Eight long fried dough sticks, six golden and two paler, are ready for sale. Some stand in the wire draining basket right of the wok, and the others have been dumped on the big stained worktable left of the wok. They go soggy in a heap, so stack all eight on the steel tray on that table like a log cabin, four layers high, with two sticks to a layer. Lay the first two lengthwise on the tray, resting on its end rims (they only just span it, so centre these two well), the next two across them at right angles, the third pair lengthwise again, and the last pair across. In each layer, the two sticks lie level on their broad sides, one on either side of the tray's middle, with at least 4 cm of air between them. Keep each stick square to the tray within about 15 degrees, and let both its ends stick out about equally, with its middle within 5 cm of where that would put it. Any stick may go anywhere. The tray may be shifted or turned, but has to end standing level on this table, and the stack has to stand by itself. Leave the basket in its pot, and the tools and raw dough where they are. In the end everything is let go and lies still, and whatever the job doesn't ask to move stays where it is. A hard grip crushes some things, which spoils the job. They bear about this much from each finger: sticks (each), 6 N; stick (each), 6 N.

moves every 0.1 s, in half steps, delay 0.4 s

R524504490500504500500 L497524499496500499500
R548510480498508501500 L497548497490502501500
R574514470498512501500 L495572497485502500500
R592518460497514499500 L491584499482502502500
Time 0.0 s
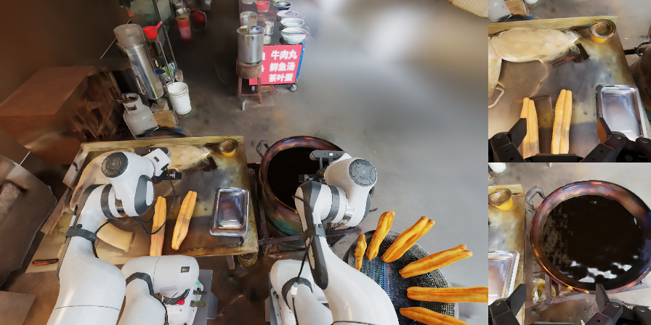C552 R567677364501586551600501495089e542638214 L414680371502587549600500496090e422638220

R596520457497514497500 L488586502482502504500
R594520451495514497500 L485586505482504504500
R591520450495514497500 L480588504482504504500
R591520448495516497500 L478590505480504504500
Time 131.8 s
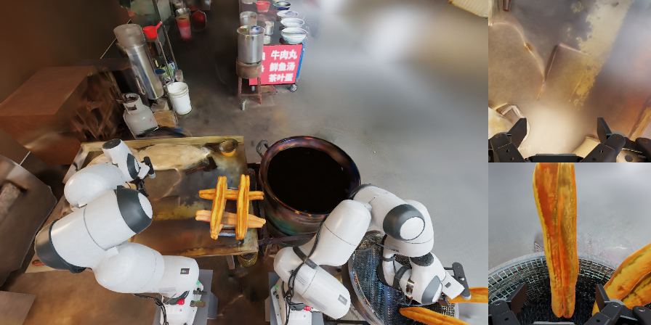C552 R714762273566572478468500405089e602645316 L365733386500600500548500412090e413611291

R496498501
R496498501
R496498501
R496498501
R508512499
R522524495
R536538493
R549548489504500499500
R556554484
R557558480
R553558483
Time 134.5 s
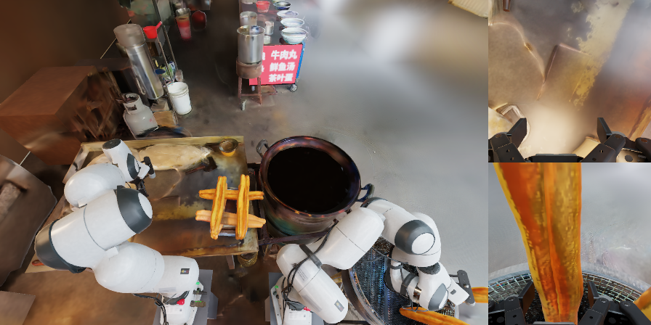C552 R727776269565572478467501406064e614658310 L365733386500600500548500412090e413611291

hold
hold
hold
hold
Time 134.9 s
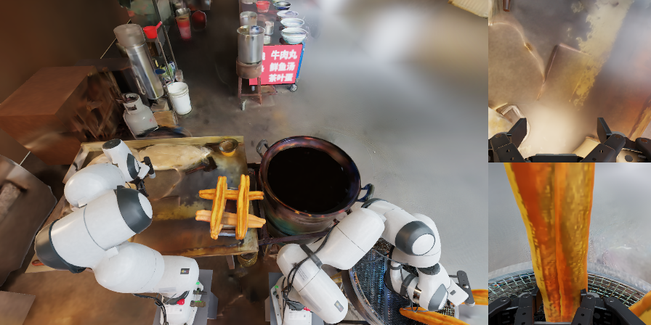C552 R727776269565572478467501406048e615659310 L365733386500600500548500412090e413611291

hold
hold
hold
hold
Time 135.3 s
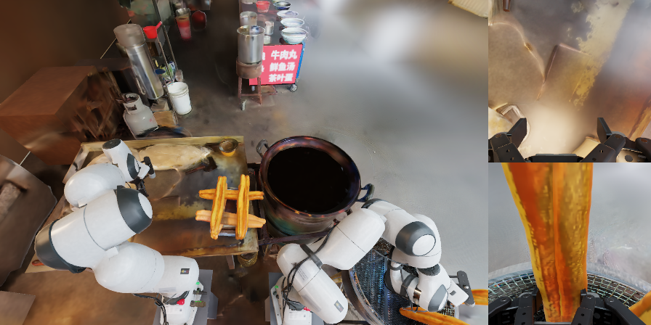C552 R727776269566572479467502406048e615659309 L365733386500600500548500412090e413611291

hold
R494486502
R489474504
R481458506
R471440507499500503500
R455424510499498509500
R442414514501498516500
R428402517502498527500
R420390519505496534500
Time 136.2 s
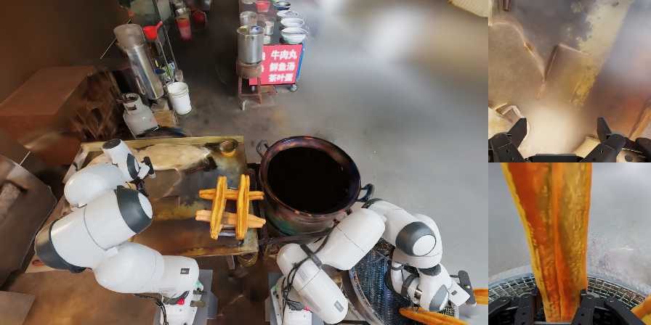C552 R728774270567572480468503405048e614657309 L365733386500600500548500412090e413611291

R416378525508494539500
R429396520507492529500
R427386521507490529500
R421394521506490534500
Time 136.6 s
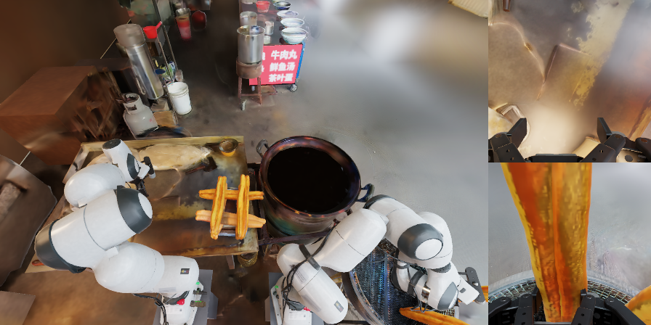C552 R725764271563575480469501405048e609645303 L365733386500600500548500412090e413611291

R413404530509490541500
R417414535508490539500
R424424537509492535500
R442460529508496525500
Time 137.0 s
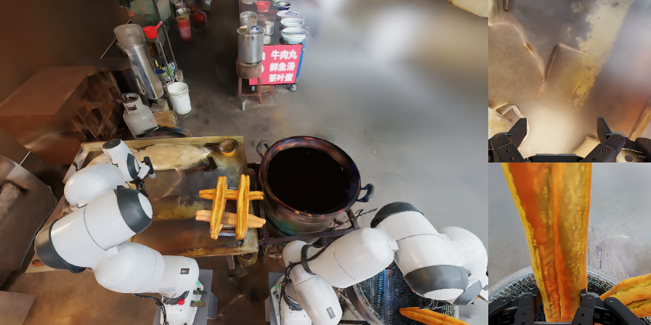C552 R720746272552584484471500404048e595626283 L365733386500600500548500412090e413611291

R460490525506498519500
R473514519506498513500
R478524517506500511500
R481524519506500511500
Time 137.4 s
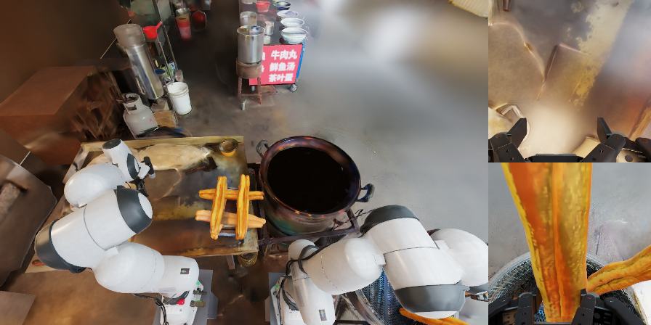C552 R712730275539591488475498403048e583618276 L365733386500600500548500412090e413611291

R481524519505500509500
R486520517504500507500
R491514511
R495508506
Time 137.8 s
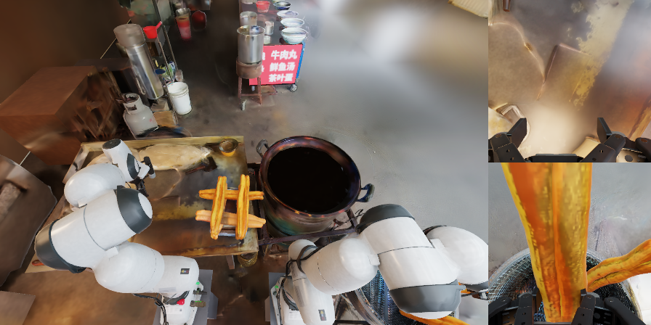C552 R709727275537592489476498403048e580616276 L365733386500600500548500412090e413611291

hold
hold
hold
hold
